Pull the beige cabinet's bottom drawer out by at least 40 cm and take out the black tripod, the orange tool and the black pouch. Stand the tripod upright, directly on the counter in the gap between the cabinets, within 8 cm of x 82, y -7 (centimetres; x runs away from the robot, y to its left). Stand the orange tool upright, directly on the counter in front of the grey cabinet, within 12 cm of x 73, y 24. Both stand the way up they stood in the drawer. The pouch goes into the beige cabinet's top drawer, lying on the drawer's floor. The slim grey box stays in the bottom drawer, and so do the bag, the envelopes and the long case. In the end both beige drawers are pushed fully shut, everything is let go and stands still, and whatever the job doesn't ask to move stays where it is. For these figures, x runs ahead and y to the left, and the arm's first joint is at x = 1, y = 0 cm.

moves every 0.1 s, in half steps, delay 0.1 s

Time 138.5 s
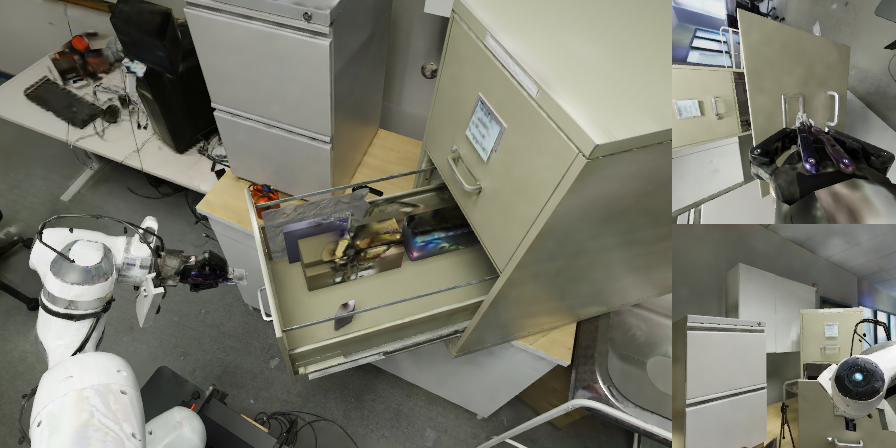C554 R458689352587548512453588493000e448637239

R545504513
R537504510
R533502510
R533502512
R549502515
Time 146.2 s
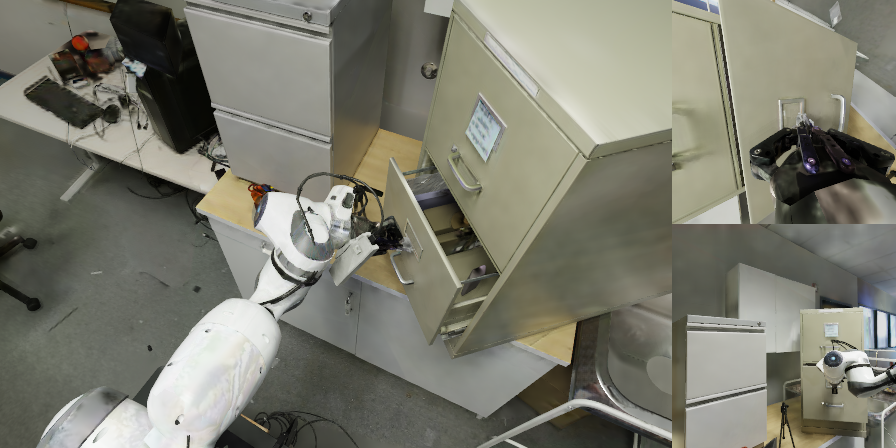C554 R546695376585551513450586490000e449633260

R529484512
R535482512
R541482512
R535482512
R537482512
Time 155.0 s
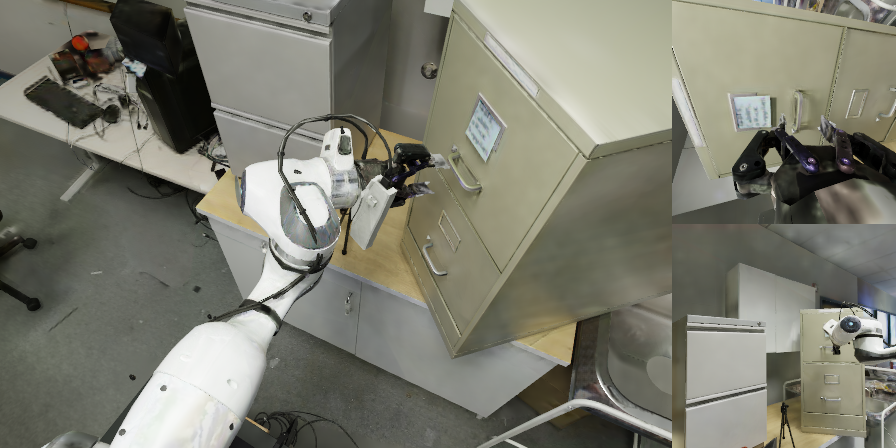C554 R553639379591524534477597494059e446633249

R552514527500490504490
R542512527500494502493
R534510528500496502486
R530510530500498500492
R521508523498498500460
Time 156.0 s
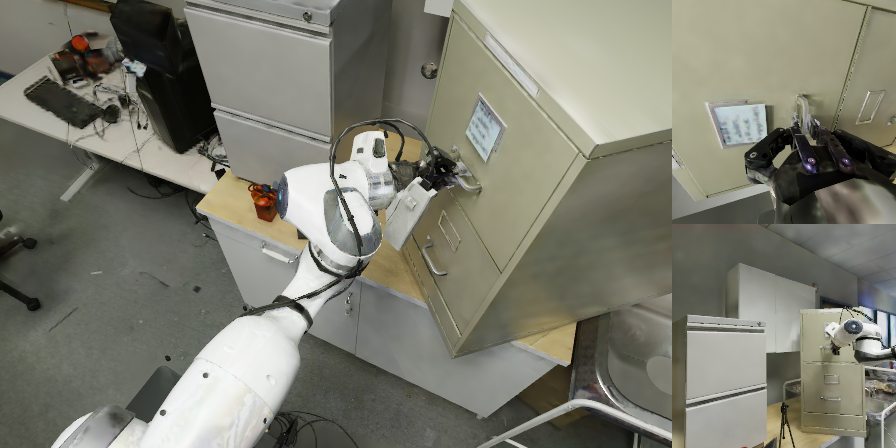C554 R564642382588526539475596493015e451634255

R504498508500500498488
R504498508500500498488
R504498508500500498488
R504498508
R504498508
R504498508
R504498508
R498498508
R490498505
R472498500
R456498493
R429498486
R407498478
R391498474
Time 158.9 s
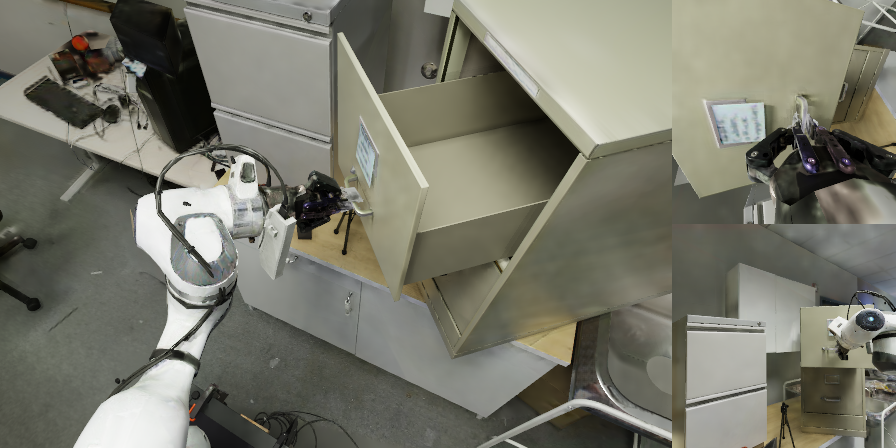C554 R512642367589527537475596490013e438640226

R364498464508496498490
R368498466508496498490
R368498466508496498490e479528455
R368498466508496498490e478526459
R370498466508496498490
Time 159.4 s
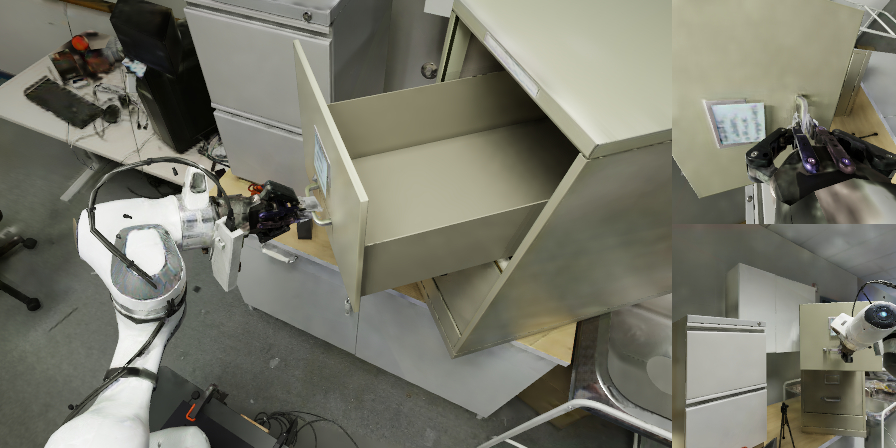C554 R494642362589528537474596490013e435643219

R370498466508496496490
R370498466508496496490
R374498466508498496490
R372498466506498496490
R372498466506498496490
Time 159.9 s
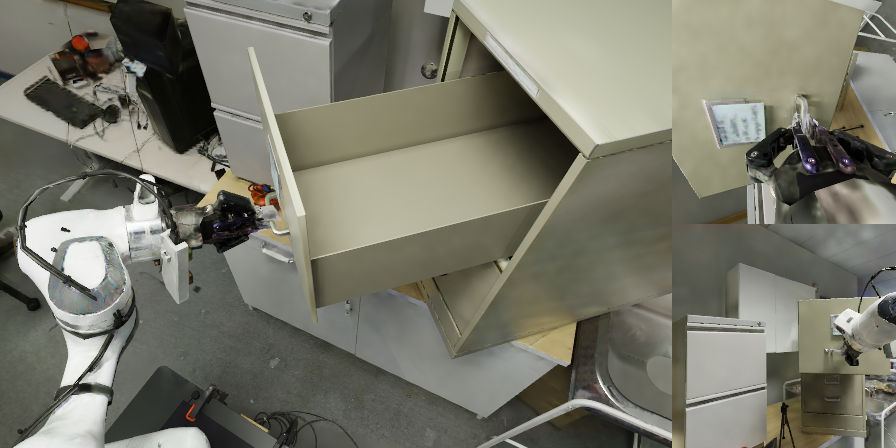C554 R477642356589528537474596490013e432645215

R376498467508496496490
R376498467508496498490
R376498467508496498490
R397498474508496498490
R405498474508496498490
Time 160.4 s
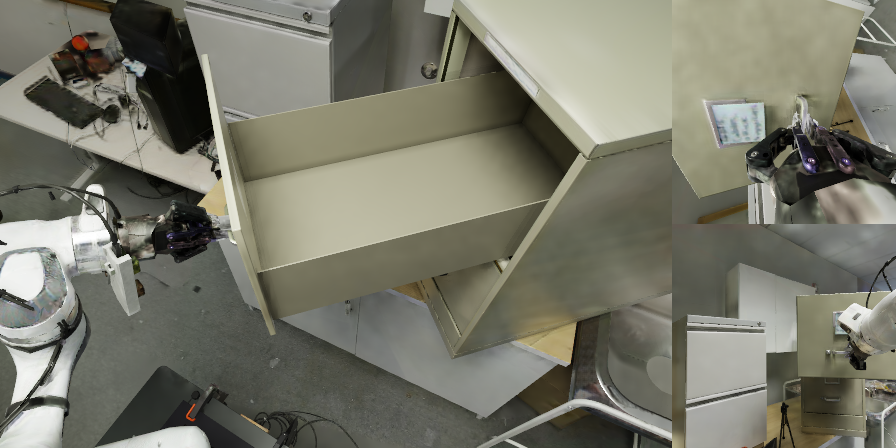C554 R460642351589527537474596490013e430646214

R411498477508496498490
R419498479508498498490e494502496
R423498479506498498490e494500498
R439498484506498498490
R455498489506498500490
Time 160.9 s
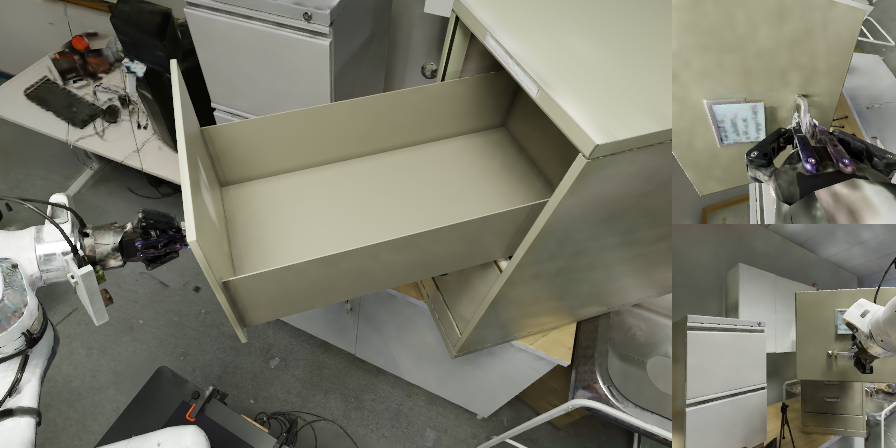C554 R449642348589527538475596490013e429647213

R466498492506500500536
R472498494506500500536
R474498494506500500534
R486494491508502498526
R501496490506504500518
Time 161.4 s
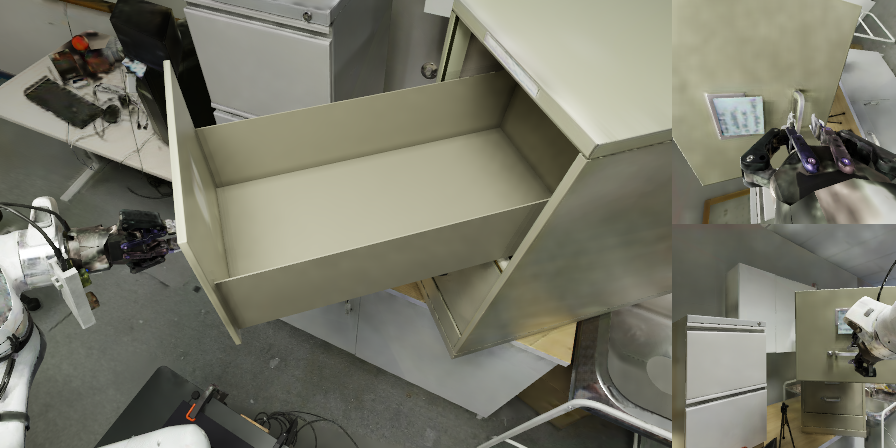C554 R443643348588526541475596490034e428647213

R507496488504506500509
R509498488
R506498492
R504498496
R502498498
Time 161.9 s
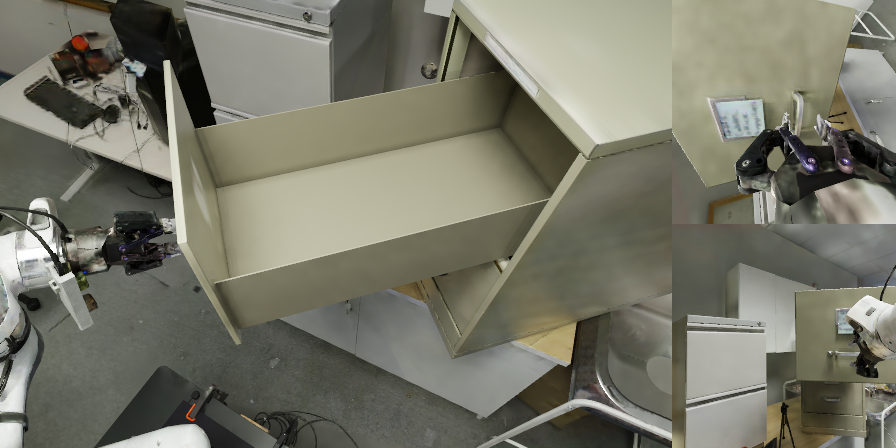C554 R444643347588526539475596493048e428647213

hold
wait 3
R482492497
R466490496
R460490496
R461496508498500500513
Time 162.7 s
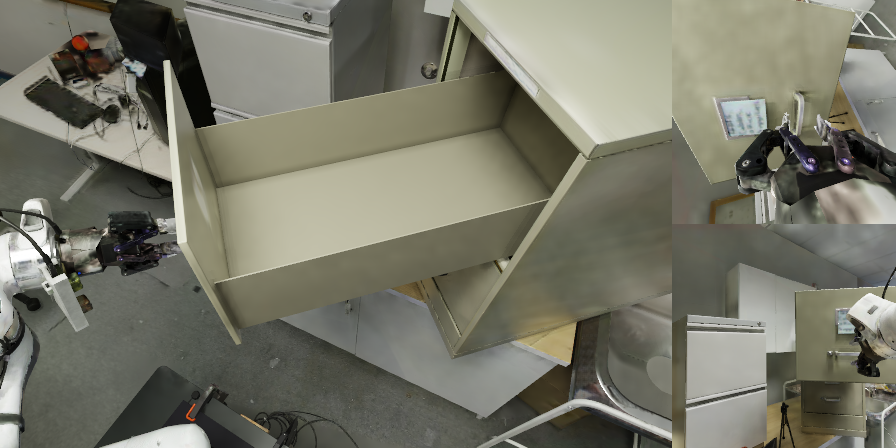C554 R442641346589524539476597493048e428646213

R469502516498500502513
R475506521498502504511
R481508521
R483508519
R483508519
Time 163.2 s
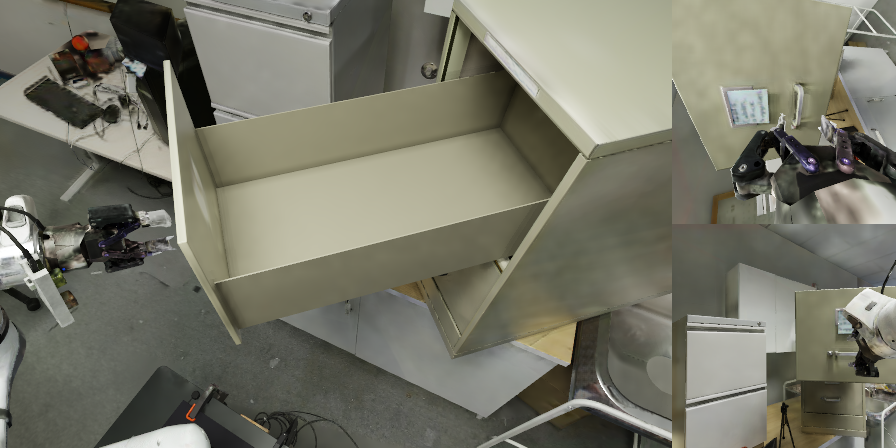C554 R436640348589523540477597494061e427644216

R485508517
R487508515
R491506510
R496506506
R498506502
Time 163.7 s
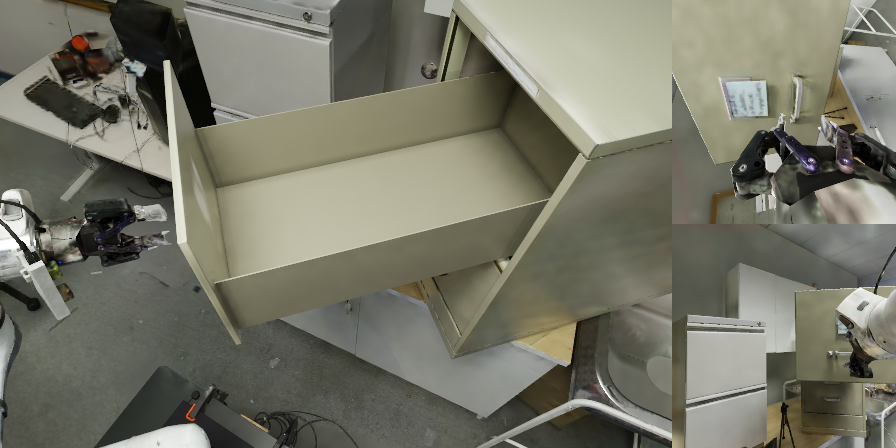C554 R434640351589524540477597493061e425641219

R500506500
R502506500
R502504500
hold
hold
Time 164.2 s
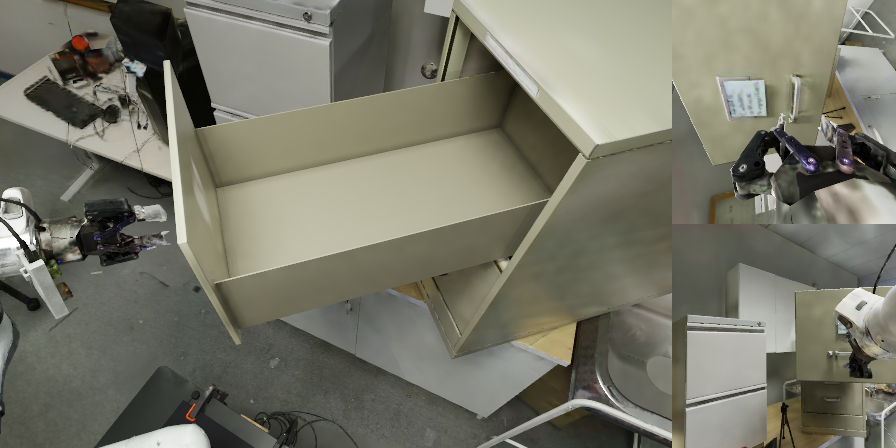C554 R434641351588525539476597493061e425641220

hold
hold
hold
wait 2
R492502500498494504500
R486504497495488510500
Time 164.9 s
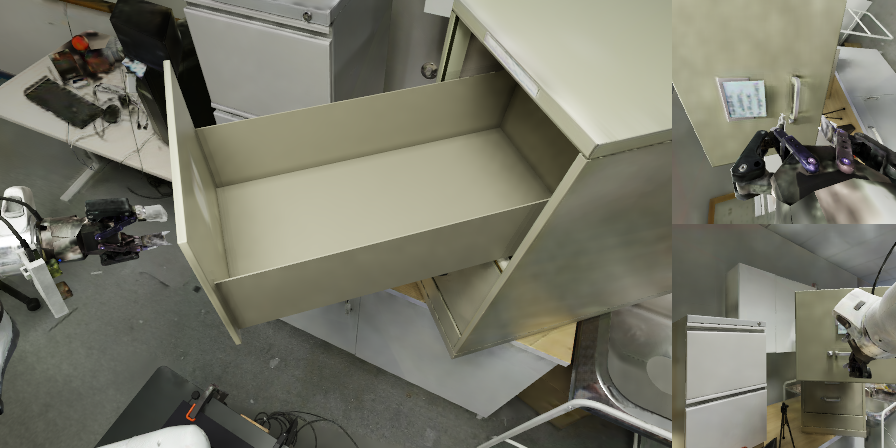C554 R434641351589526538475597493061e424641220

R472508494493478518500
R460508492488468525500
R455510489486460531500
R453510487486456535500
R453512487486454535500
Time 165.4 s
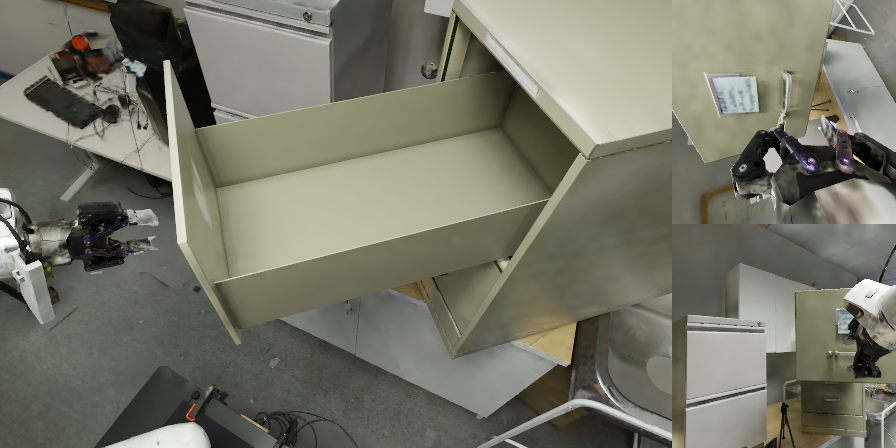C554 R428643350580539546464592486061e428643218

R453514489486454535500
R450516491486454535500
R450518493486454535500
R448518495484454535500
R448518495484454535500
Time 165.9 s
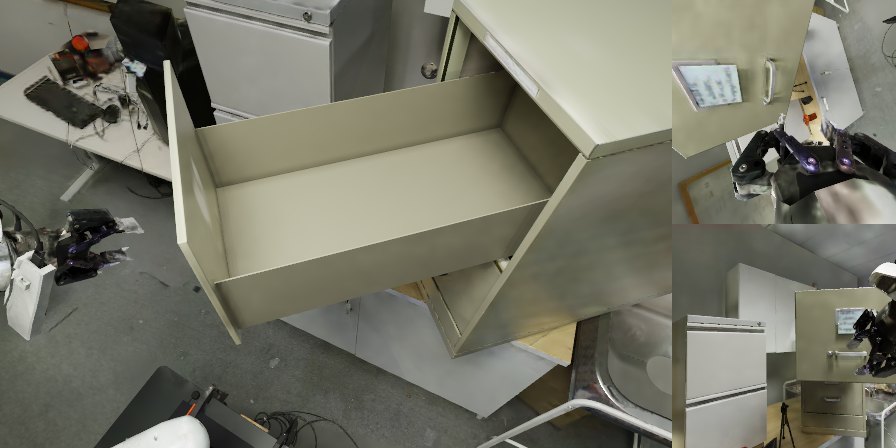C554 R418645346557559558449580469061e440648215

R446520499484456535500
R446522503484456537500
R443526509484458537500
R443528515482458539500e556510529
R441534523480460539500
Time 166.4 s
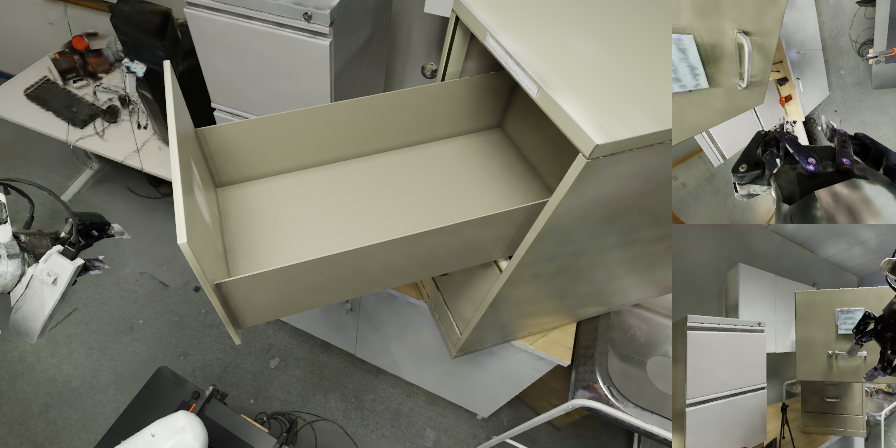C554 R409649345527575560441563449061e450651218

R442536529478464539500
R441542541476468539500
R437548550472470538500
R436554564470474534500
R437556574468478532500
